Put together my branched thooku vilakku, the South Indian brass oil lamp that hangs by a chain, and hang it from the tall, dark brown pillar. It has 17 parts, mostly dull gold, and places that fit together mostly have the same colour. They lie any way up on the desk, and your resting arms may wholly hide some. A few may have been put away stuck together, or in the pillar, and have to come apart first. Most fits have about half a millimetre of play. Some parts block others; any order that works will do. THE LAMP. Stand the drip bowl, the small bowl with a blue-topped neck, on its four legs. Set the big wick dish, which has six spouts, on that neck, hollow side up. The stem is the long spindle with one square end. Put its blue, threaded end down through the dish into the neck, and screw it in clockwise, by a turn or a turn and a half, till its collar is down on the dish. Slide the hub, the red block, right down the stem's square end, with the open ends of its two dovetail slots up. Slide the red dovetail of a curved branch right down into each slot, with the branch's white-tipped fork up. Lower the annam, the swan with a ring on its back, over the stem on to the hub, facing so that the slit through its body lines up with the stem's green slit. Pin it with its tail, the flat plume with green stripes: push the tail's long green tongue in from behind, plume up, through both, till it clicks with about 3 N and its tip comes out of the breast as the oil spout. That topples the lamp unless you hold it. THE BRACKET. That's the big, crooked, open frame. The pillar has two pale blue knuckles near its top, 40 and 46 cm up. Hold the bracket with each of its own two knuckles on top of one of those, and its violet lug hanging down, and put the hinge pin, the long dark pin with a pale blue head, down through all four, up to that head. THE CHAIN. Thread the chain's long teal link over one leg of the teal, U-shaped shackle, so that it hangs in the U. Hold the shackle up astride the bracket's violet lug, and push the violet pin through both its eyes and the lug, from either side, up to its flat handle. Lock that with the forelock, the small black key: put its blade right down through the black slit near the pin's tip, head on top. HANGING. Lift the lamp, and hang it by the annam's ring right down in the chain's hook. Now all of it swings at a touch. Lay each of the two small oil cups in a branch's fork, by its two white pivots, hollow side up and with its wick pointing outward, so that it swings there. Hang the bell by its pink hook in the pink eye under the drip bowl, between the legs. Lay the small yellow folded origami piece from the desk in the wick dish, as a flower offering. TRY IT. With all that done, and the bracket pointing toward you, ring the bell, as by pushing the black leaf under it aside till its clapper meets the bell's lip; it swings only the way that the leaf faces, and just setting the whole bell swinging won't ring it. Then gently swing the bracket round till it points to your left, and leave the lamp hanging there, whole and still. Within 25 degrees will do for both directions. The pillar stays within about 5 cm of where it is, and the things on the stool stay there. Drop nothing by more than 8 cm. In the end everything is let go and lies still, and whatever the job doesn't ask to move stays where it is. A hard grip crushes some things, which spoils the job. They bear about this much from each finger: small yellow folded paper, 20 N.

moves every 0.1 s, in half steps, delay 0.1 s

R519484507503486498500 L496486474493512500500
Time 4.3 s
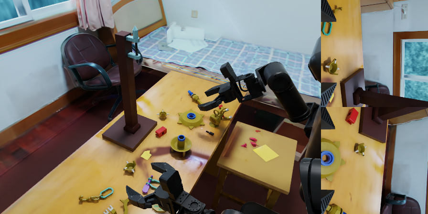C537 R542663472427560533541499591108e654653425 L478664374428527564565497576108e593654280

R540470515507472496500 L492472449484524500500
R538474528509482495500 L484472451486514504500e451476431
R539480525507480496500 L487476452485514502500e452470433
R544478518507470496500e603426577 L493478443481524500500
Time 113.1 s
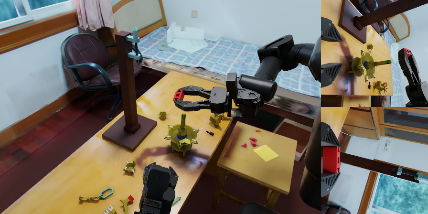C537 R515627432408508539537480591050e625611471 L501651370508538592597519484043e534591248

R513514478497524525490
R511508477495524526490e477590439
R513512478495524526490e511620418
R514514484493526527490
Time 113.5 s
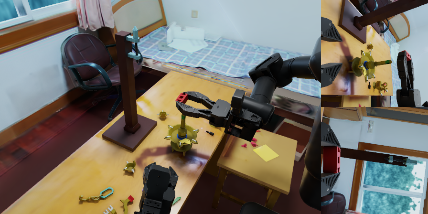C537 R517627428417489555556491583050e621627460 L501651370508538592597519484043e534591248

R512528493493520516490
R504530495495512508490e522554447
R502520499497508507490e522540459
R503522498498506504490
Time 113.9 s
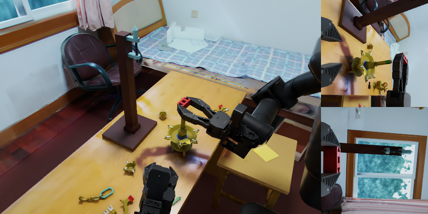C537 R519631427422485561562497578050e625639450 L501651370508538592597519484043e534591248

R502516499499504505490
R502514499499504505490e519528465
R502516496498504504490e525534457
R504516500497506502490
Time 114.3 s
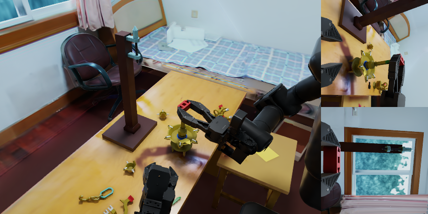C537 R519634426425482564565500576050e627644444 L501651370508538592597519484043e534591248

R500506500
Re504506491
Re506504494
hold
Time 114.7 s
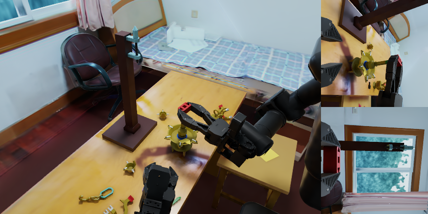C537 R519635426426482564565500576050e629646441 L501651370508538592597519484043e534591248

hold
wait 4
R500508500
R499516498501498497490
R501516497e525518475
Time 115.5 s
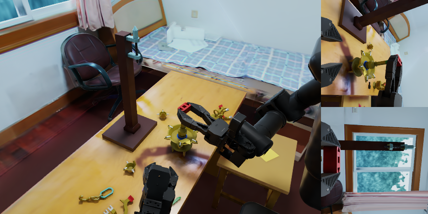C537 R519636426425482564565500576050e630647439 L501651370508538592597519484043e534591248

R501512497e531522467
R505514501497502499508
R503510501
R500524500e522516470
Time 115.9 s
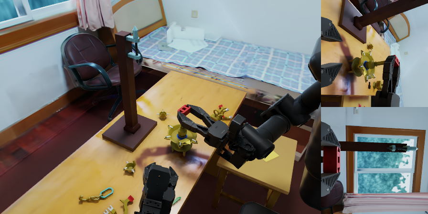C537 R519638426425483564565500576050e634650435 L501651370508538592597519484043e534591248

R500542500e525520461
R504558502
R503546501
R500534500
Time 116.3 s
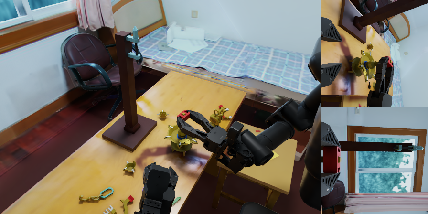C537 R519646426425482564565500576050e637652430 L501651370508538592597519484043e534591248

R501522497e515510475
R501518497e517510473
R504524502
R503520501
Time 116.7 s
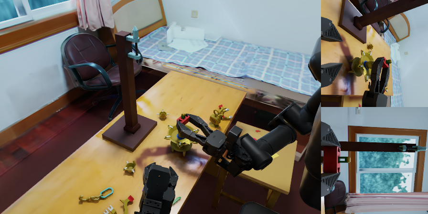C537 R519650426425483564565500576050e638653427 L501651370508538592597519484043e534591248

R500516500
R500516500
R501516497e507506484
R501514497e507506481
